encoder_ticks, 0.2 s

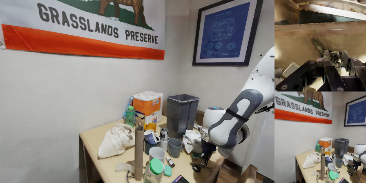R joints -5 13 -4 -151 2 164 -11, 417 -71 48, 0 0 -100, 3 100 0, 27. Camera 251 565 589, 76 -60 -23, -61 -79 2
1992,2201,1999,329,2074,3918,1926,27

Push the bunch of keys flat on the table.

1992,2196,1999,326,2073,3916,1927,46
